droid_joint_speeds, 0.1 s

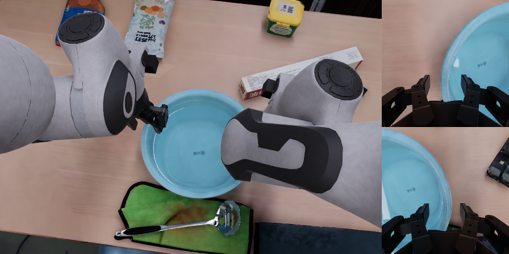R joints 40 -7 -18 -161 22 159 -39, 355 -92 111, 1 19 -98, -8 -98 -19, 50. L joints -11 -3 -3 -158 -24 154 -32, 380 146 104, -2 -18 -98, -7 -98 18, 49. Camera 60 -1 888, 39 6 -92, 15 -99 0

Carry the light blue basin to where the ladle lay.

[0.02, 0.05, 0.01, 0.01, 0.07, 0.06, -0.04, 0.42, -0.01, 0.05, 0.00, 0.01, -0.04, 0.04, 0.03, 0.42]
